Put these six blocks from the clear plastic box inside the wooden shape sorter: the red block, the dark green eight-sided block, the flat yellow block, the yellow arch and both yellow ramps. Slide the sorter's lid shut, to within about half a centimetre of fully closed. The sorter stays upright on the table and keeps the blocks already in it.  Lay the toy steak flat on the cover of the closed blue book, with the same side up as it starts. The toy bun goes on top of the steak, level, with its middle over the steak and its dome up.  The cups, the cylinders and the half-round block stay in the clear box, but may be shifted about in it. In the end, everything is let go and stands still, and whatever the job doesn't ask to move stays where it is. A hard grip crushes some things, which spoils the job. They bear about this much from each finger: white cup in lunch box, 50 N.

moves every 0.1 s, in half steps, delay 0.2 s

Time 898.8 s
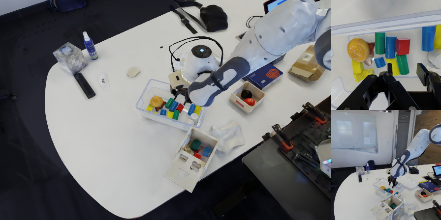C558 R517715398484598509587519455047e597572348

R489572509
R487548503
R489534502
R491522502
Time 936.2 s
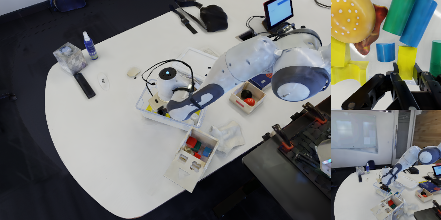C558 R502740388500600501597500478029e587602351

R502380499
R506352495
R513338491
R529352472496502493490
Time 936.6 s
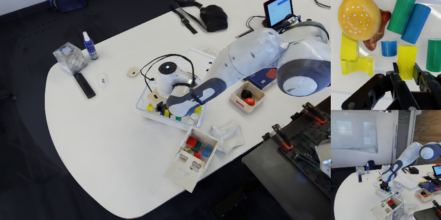C558 R501733389498600501597502478029e588596351

R541370456496504493490
R554412434495508491490
R563448416496510490490
R566470411496510490490
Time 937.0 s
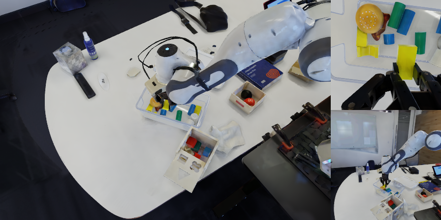C558 R501708387499600501597502476029e593578348

R563482408496512490490
R560484411499512493490
R556484415499512496490
R541486438500510497490
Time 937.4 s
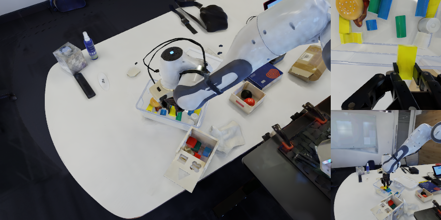C558 R509704374504600499596496471029e596568342

R541484438499510496490
R541482435499510496490
R544482425499512496490
R533484440499510498490
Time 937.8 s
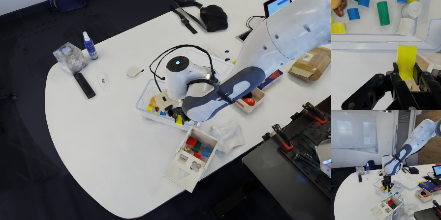C558 R516703362507600499594493466029e599562337

R534484436499510498490
R537484433499510498490
R541484425497512497490
R531484438499510498490
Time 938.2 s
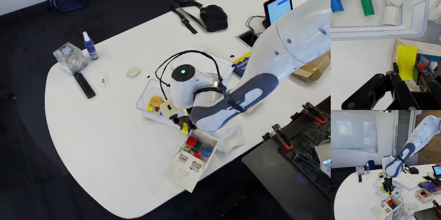C558 R522702352509600499592491462029e601558332

R530484440499510498490
R527484445499510498490
R524486448499510498490
R520486453497508500490
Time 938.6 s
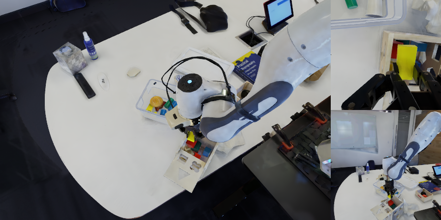C558 R527701343511599499590489458029e604555329

R516488460497508500490
R508490472497506500490
R503490476496506501490
R500490479496506501490
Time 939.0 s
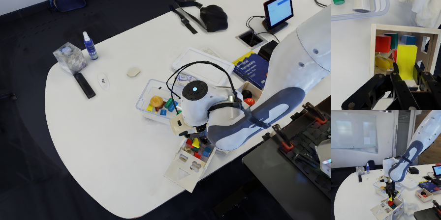C558 R532700336513599499588488455029e606552326

R499492477496506501490
R500492476496504501490
R499492474
R500492473496504501490
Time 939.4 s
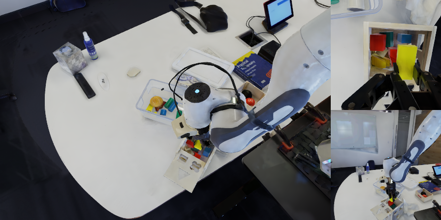C558 R534700334514599499588487453029e607551325

R496492477
R493492482
R490492488
R489492491
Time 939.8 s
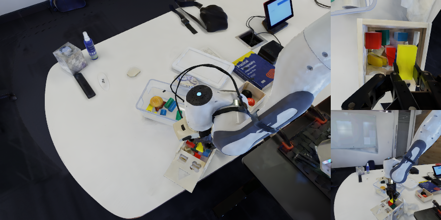C558 R535699332514599499587487453029e608550324

R489494491
R489494491
R492496494
R493498495
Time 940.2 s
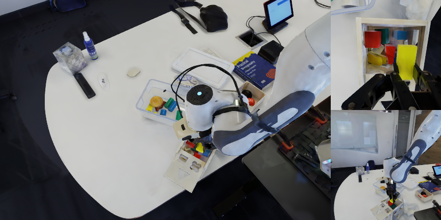C558 R535699331514599498586487452029e608550324

R494500500
R496502501
R496502501
R496502501
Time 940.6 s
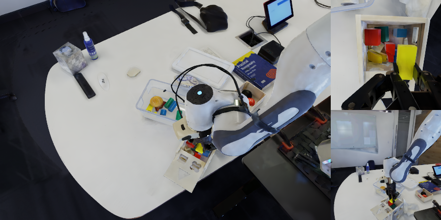C558 R534698330513599497586487451029e608550323

R496502501
R497502503
hold
R498504501
R501504502
R501504502
R498532501502502499490e479518500
R493592501502506499490e443556502
R491652502500508500490e412594502
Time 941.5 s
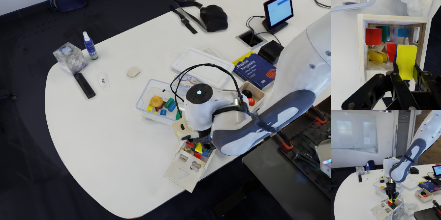C558 R534698330513599497587487452029e608550324

R493664504500510500490e408606503
R493628504502508499490e429584501
R490574504
R483526502
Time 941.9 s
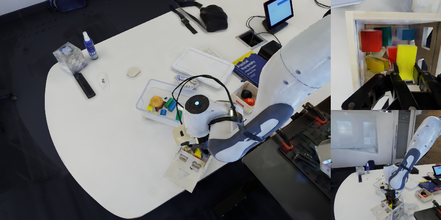C558 R535712330514599496585486449029e601557324

R482498500
R487490501
R494492500
R500494500
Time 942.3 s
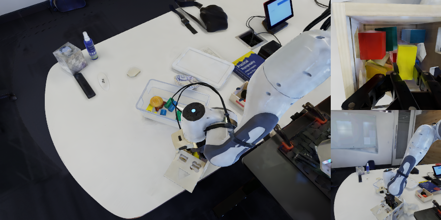C558 R534722331514599496585486449029e595565324

R502496499
R502496499
R502496499
R503496500
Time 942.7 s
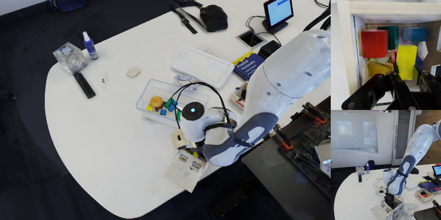C558 R533721331514599496584486448029e595565324

R504496499
R504496499
R504498499
R506498500
R506500500
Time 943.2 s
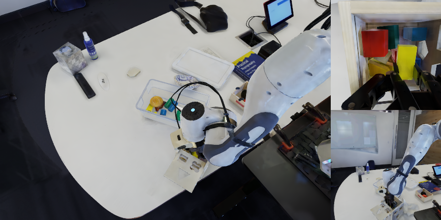C558 R533721330514599496584487448029e595565324

R507500502
R504500502501498502514
R503498503501498502510
R500498503501498502510
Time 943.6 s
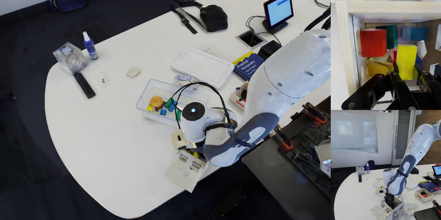C558 R533721330514599496584486448029e595564324

hold
hold
hold
hold
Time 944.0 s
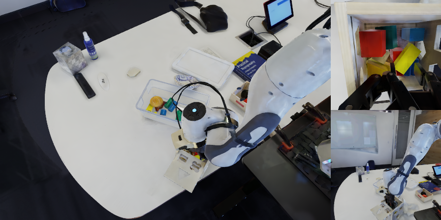C558 R534721330513599497584487448039e596564324

hold
R497480503
R496458501
R493414504
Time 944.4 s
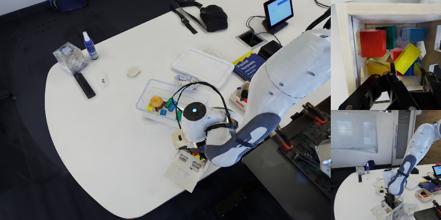C558 R533720330513599497584487448039e596563324

R495376504
R501368523498498494500
R509374540496498493500
R517420565496494490482
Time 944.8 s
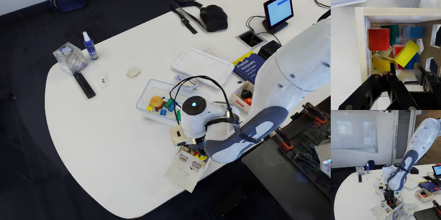C558 R531711331512599497585489448039e600558324

R522464584495492488482
R523498594495490485486
R515512569495492488495
R507518569494492487500
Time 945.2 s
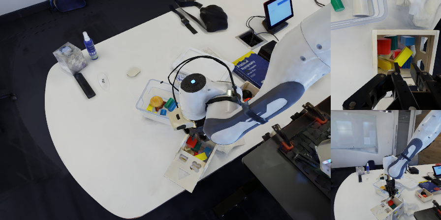C558 R532697341515599497586486450023e607551326

R498522571494490487500
R496526583493488485500
R493526575494490487500
R493526580492490488500
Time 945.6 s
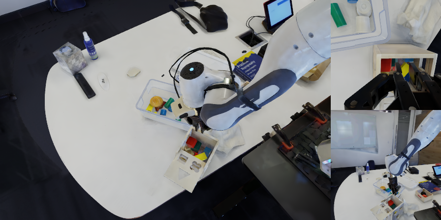C558 R536698352520598496586481454020e606552330

R493528583492490488500
R494528590494490487500
R492526576492492488500
R492526573492492488500
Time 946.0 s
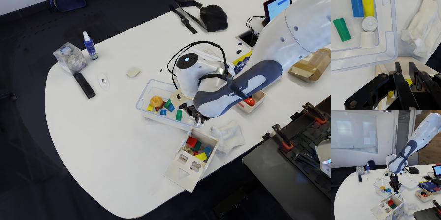C558 R537700364524597495587476458020e604556335

R491526569492492488500
R491524566494492490500
R490524559494492490500
R489522549495492491500
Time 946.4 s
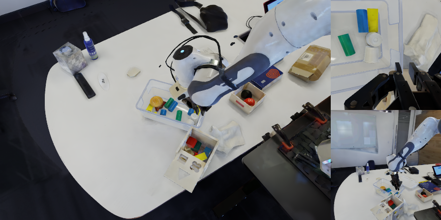C558 R539701375528596495588472461020e602560340

R489520536493494492500
R489518530495496494500
R490516525495496494500
R491514526495496494500
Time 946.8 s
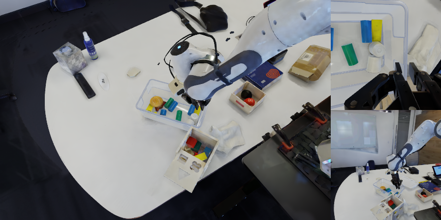C558 R539703381531595494588469463020e600563343

R493514525495496494500
R493514525495496494500
R493514525495496494500
R490514519496498495500
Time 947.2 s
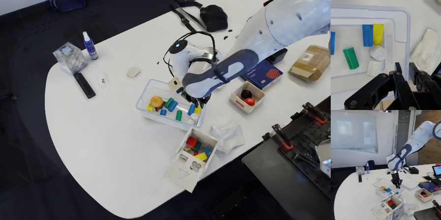C558 R539704384532594494588468464020e599565344

R491514514495498497500
R491512508495498497500
R491512505495498497500
R491510505495498497500
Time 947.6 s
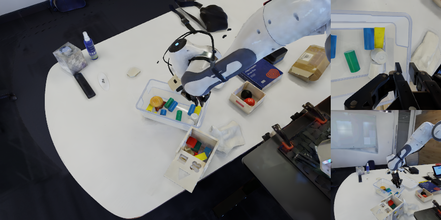C558 R539704386533594494588467465020e599566345

R491510505495498497500
R490510504
R490508501
R492506499
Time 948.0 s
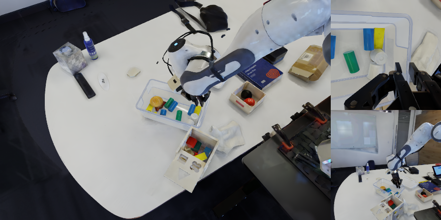C558 R539704387534594494588466466020e598567345

R495502497
R497498497
R499496496
R502496496
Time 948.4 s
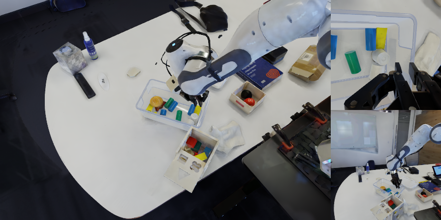C558 R538706388535594493588465467020e597569346

R502496496
R503496497
R503496497
R503496497
R503496497
R503496497
R507516508
R510534518
R513560531
R515584542
R508588543
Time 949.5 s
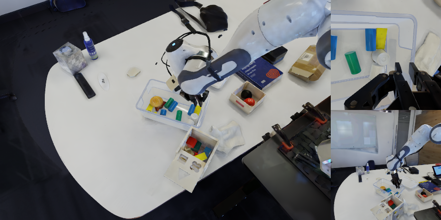C558 R539707388535593492587465467020e597570347

R502594538
R493590532
R488584526
R484570522
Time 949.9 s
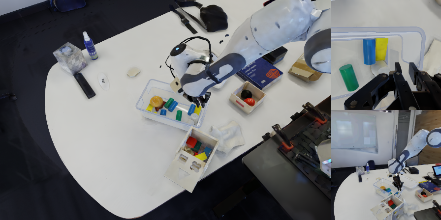C558 R543717393536593491587464466020e595576351

R483560517
R481552514
R482548513
R482544510
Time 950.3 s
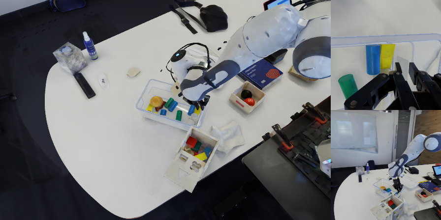C558 R543725395536593491587463466020e593582353

R485542510
R485540510
R487534509
R487534509
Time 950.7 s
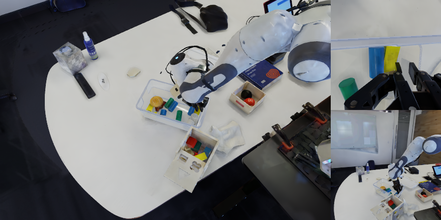C558 R543729395536593492587464466020e592585353

R488534508
R487530506
R487526506
R488522508
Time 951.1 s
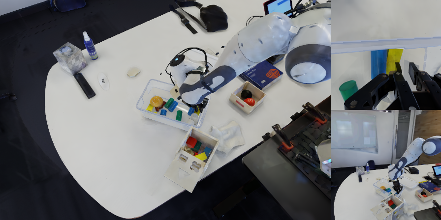C558 R543731395536593492587464466020e592587353

R488520508
R488518508
R490516506
R493512504
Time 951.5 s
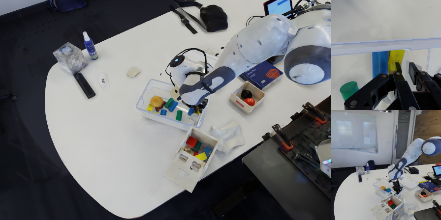C558 R542732395535593492587464466020e591588353

R496506501
hold
hold
hold
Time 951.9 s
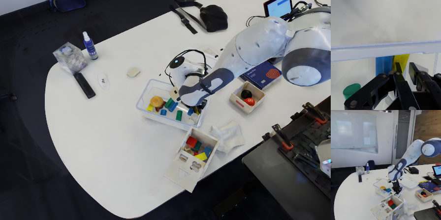C558 R541734396534594492588465467020e591590354

hold
R494498502
R488498505
R484498506
R484498506
R495498507500500497520
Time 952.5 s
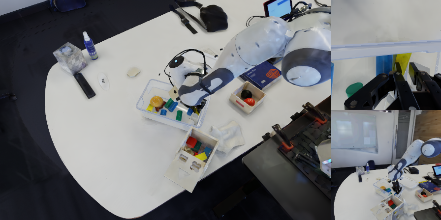C558 R540734396534594493588466467020e591590354

R507498508499500496520
R515498508499502496517
R519498510499500496507
R523496514
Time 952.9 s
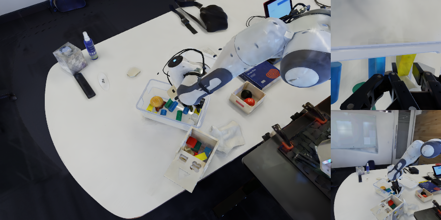C558 R538734398533594493588467467037e591591354

R526496517
R525494513
R522494510
R520498504
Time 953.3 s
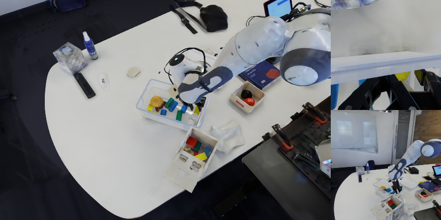C558 R540735400533594493588467466040e591591355

R516500500
R514508498
R513514499
R511514501
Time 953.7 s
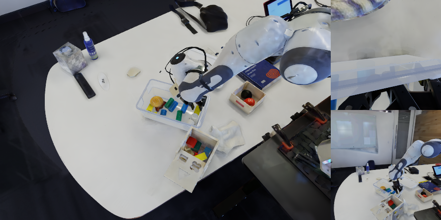C558 R541735401533594492588466466040e592592356

R508514501
R507512502
R507510502
R505506503
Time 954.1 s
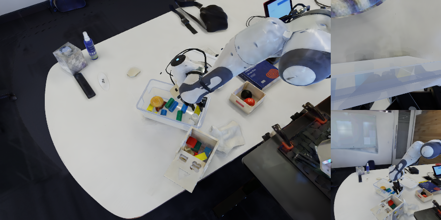C558 R542737400533594492588466467040e591593356

R500506503501496504500
R495506504504492510500
R493506504504488517500
R493504501504486520500
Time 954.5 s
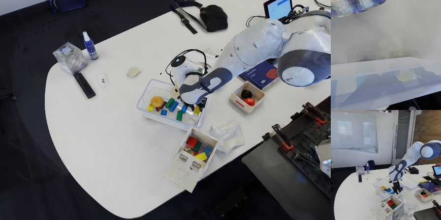C558 R542738400533594492588466467040e591593356

R503504495503488516500
R509502489502492509500
R514500488
R515500487
